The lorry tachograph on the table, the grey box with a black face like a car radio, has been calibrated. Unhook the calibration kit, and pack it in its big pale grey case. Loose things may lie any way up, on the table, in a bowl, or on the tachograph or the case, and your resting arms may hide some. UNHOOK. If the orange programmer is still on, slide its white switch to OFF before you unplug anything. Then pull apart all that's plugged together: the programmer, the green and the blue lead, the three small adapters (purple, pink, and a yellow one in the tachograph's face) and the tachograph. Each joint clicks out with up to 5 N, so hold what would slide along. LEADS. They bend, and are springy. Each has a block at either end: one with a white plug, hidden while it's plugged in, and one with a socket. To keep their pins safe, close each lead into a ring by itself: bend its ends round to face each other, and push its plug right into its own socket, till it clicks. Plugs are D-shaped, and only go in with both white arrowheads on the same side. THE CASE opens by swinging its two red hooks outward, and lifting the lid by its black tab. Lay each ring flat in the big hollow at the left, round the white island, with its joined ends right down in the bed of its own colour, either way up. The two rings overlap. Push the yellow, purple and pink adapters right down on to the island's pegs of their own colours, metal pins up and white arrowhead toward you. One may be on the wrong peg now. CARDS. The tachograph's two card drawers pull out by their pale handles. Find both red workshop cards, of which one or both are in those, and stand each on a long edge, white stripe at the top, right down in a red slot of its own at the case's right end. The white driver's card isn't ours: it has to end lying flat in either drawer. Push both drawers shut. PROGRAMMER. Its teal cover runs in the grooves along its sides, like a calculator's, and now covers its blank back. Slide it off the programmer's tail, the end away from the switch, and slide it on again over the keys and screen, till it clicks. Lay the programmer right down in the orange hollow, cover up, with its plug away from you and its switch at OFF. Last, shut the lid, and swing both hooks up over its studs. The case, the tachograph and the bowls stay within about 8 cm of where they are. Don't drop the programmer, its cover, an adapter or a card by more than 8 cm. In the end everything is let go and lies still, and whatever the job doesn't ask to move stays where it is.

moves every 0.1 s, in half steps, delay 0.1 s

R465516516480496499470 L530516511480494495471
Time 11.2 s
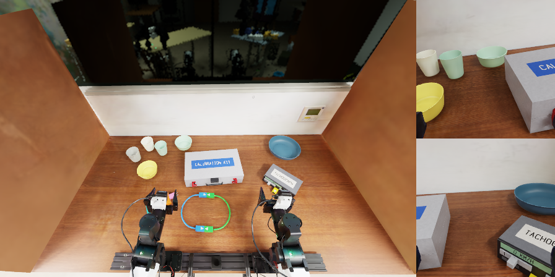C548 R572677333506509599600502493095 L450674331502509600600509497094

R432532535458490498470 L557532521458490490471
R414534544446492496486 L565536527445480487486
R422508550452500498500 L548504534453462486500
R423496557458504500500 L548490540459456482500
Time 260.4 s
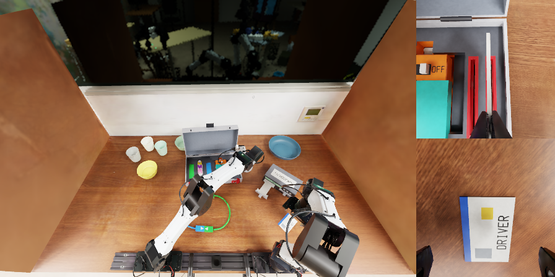C548 R600708310501600498563498422077 L541694382493579561599501510002

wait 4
L502504498
L502510498
L504516498
L504522496
L500528494
L496536494
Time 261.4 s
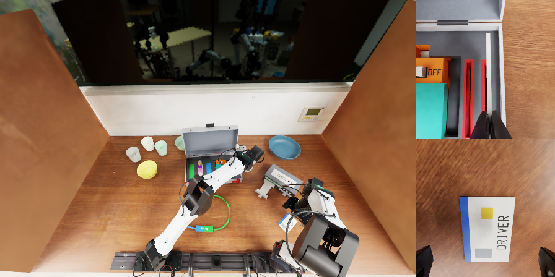C548 R600708310501600498563498422077 L542693383495578563599499510002

L492542492496500504499
L492540492496500504499
L490534494496500506499
L490526498496500504499
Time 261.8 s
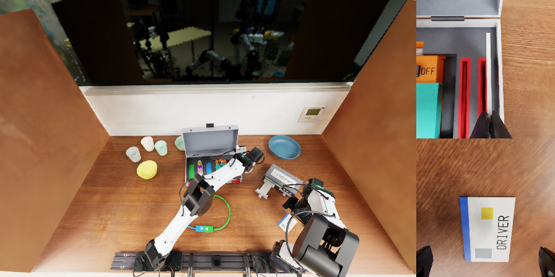C548 R600708310501600498563498422077 L542696383495578563599498510002

L492528500
L492532500
L490538498496500506499
L490544496496500506499
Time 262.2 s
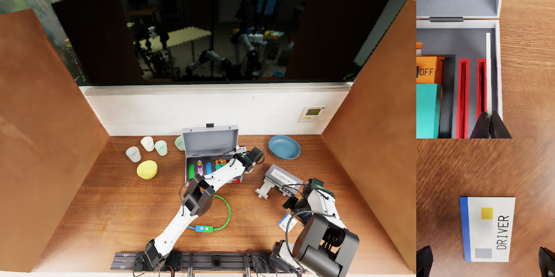C548 R600708310501600498563498422077 L543696383495577563599497510002

L488544495494500506499
L486542493494500508499
L486536493494500508499
L486536493494500508499
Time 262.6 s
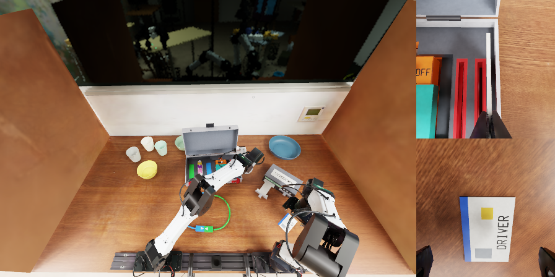C548 R600708310501600498563498422077 L543697383496577564599497510002

L486536493494500506499
L486534493494500506499
L488528493496502506499
L490526492494502506499
L490526490492502506499
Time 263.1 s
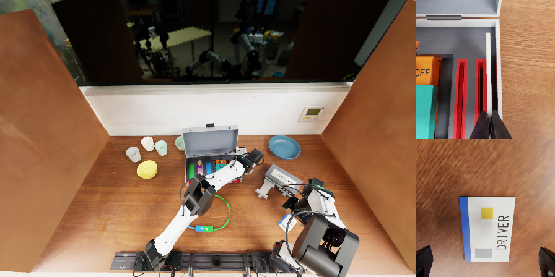C548 R600708310501600498563498422077 L543698383495576565599498511002

L493524488490502504499
L494522490492504502499
L494522490492504502499
L494522492492502504499
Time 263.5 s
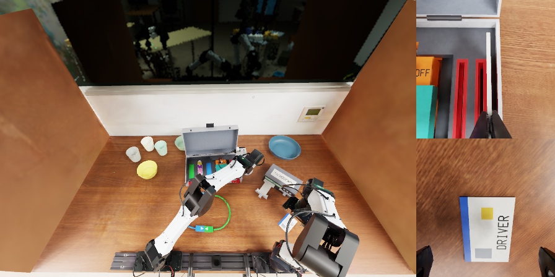C548 R600708310501600498563498422077 L543698383495576565599498511002

L494520492492502504499
L494520492492502504499
L496506494494502502499
L498490498496502502499
L498478496
L502466496
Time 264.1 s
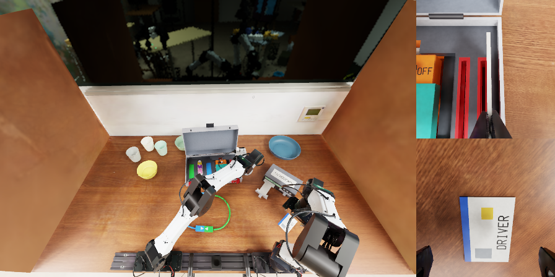C548 R600708310501600498563498422077 L542699382493577564599499511003

L506462500
L506452506506500494499
L506458510506498494499
L506464510508498494499
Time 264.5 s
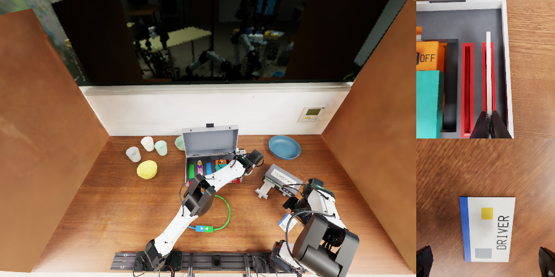C548 R600708310501600498563498422077 L542700380493580559600502509003

L507464512510498494499
L505464514510498496499
L503464512510498496499
L505464514510498496499
L503464514510498496499
L505464514510498496499
L505464514510498496499
L503464514510498496499
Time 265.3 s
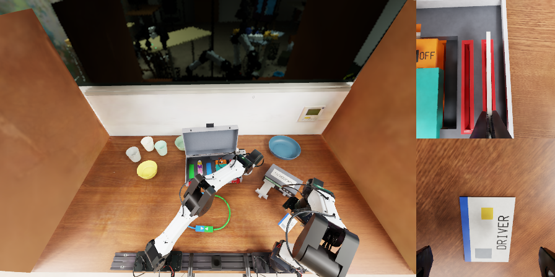C548 R600708310501600498563498422077 L542700380494581559600502509003

L503472512508498496499
L504478508506498496499
L504482506504500496499
L502488504
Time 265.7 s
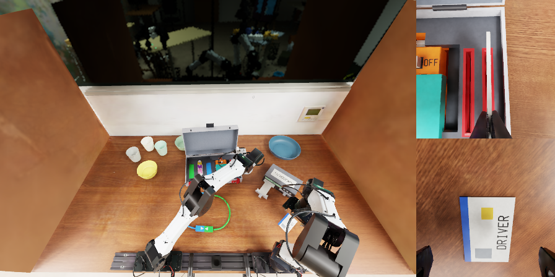C548 R600708310501600498563498422077 L542697381493579561600501510003

L502490502
L502490502
L502490502
L502490500
L502492500
L500492500
L500492500
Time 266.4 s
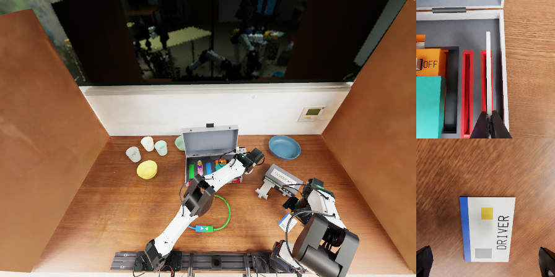C548 R600708310501600498563498422077 L542697381494579561600500510002

L500494500
L500494498
L500492498
L500494498
hold
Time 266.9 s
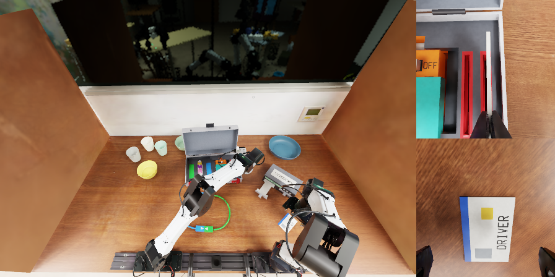C548 R600708310501600498563498422077 L542696381494579561600500510002

hold
L498504498
L498504498
L498504498
L496508500
L494512502
L494512502
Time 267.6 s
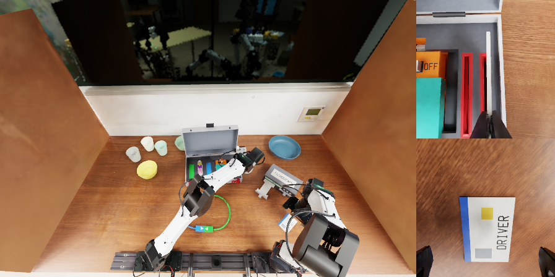C548 R600708310501600498563498422077 L542695381495578562600499509002

L492514500
L492514500
L492514500
L492514498
L492516498
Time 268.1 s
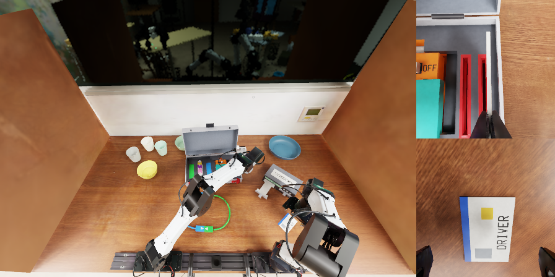C548 R600708310501600498563498422077 L542695381495578562600499509002

L494512500
L496506500
L498504500
L500504500
